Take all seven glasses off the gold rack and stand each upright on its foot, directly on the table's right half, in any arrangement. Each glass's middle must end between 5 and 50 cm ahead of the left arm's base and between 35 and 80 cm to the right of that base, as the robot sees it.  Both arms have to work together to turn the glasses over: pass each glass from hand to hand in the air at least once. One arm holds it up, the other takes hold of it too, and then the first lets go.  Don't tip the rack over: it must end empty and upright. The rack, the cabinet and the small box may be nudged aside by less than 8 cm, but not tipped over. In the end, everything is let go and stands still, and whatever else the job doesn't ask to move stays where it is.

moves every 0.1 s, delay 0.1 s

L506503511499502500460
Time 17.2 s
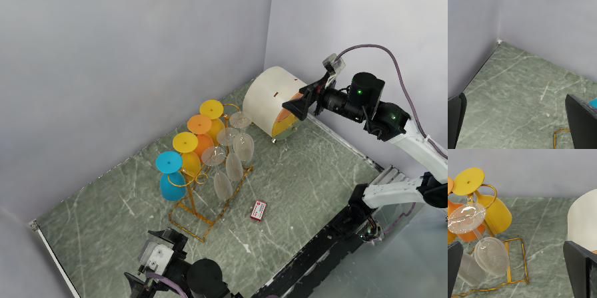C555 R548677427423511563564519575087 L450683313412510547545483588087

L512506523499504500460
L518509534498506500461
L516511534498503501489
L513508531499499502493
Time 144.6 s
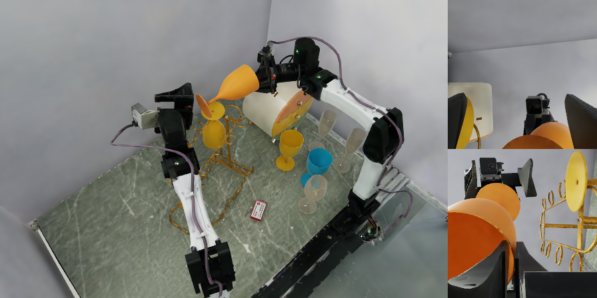C555 R513687440401507487506600506004 L475683429490506599523403509086

R535509451509484491497 L513494494497506521500
R535512451510484490497 L513492495497506522500
R533508454510486492497 L513491496498506521500
R533508452512486492497 L515493497498507521500
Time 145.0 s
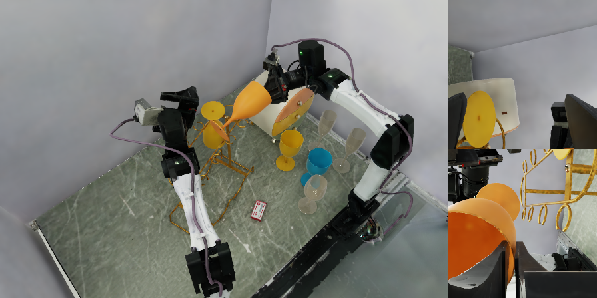C555 R520691429404518477514598517004 L476686428493510599539409512086

R533510450513487492497 L516499499497508521500
R531513451513488492497 L515502499496507520500
R529519453514490491497 L515502500496507521500
R527524457515492491497 L514504501495507521500
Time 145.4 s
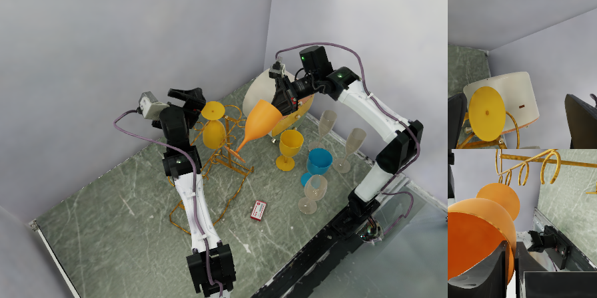C555 R528695418409529472520593530004 L478687427496511599554417511086

R525530462514494490497 L514506502495507520500
R523537465513496488497 L513509502494507521500
R521539468514497487497 L513512502494507521500
R518536473513498488497 L512512502494507520500
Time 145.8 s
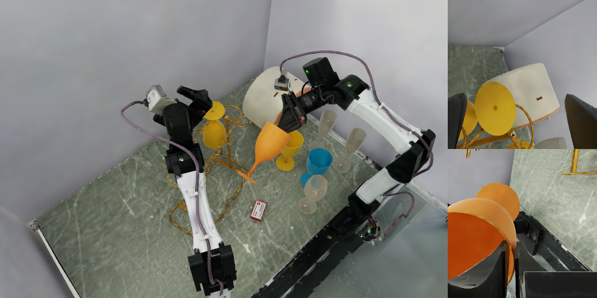C555 R534702407413542473526585546004 L480688426499515599568428511086

R518535473514498488497 L513512502494507521500
R519535474516499487497 L513511502494508523500
R516530479513499489497 L512510502495507519500
R517531479514499488497 L512511502494507521500
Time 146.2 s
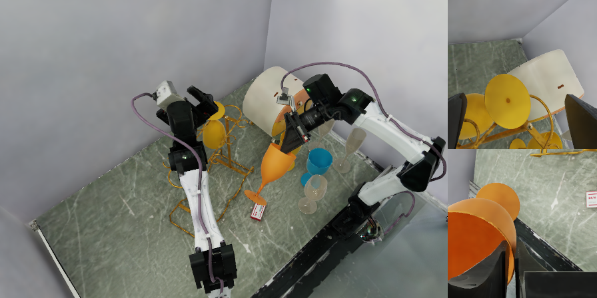C555 R538712399419555478534573559004 L482692425502520598581442510086

R517533481516500487497 L513512502494507522500
R514528485513501488497 L511510502495506519500
R514528483515501487497 L512511502494507521500
R514528486517502487497 L511513502494507523500
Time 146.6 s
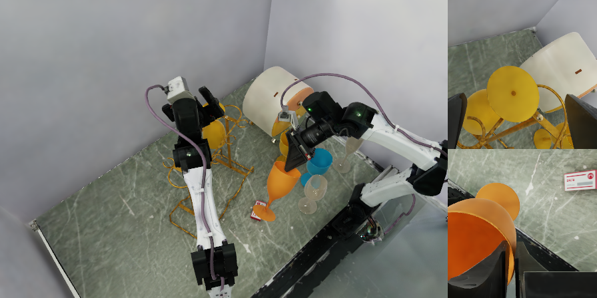C555 R542719391426566485538559571004 L484695425504524597590457507086

R516534483519502484497 L511513502494507526500
R517534482520502483497 L513516502493507527500
R516532487521505483497 L513516502493507528500
R516533491522507483497 L511515502493506528500
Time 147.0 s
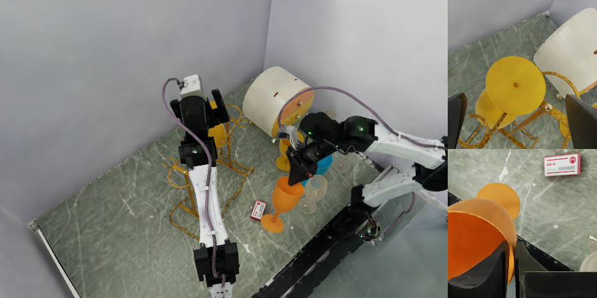C555 R545727383436576495540540583004 L487699425506530595597477501086

R516533494520508484497 L507513501494505523500
R515532498518508486497 L503510501495503517500
R513529502515509487497 L500507501497502512500
R511524504513508489497 L499505501498501509500
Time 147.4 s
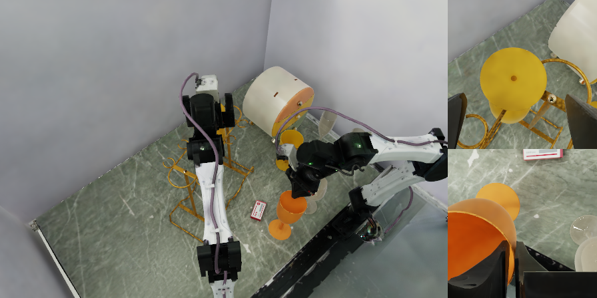C555 R548735377445583509543518588004 L488702424505535593600495496086

R509520505510507492497 L500503501498500506500
R508517505507506493497 L501502501499500504500
R507516505505506494497 L503502501499500503500
R506515504504505495497 L503501502
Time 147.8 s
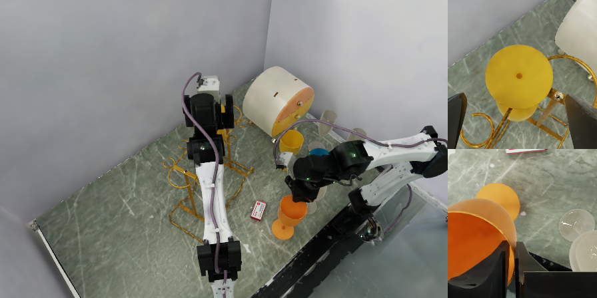C555 R549739377451585518546508588004 L487703424504537593600500496086

R506515502504504495497 L502501501
R505515502504503496497 L501501501
R503512502504503497497
R502509503503503497497
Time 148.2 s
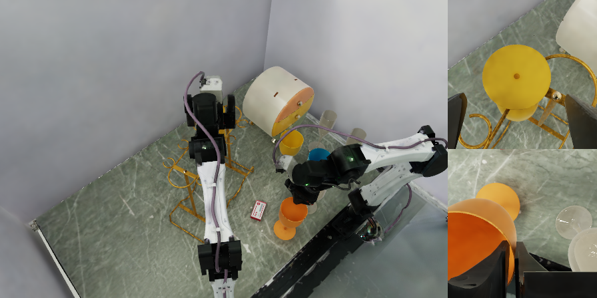C555 R551742377453586521547504588004 L487703424503537593600502496086

R501506503502503498497
R501505503502503498497
R501504503501503499497
R501504503501503499497
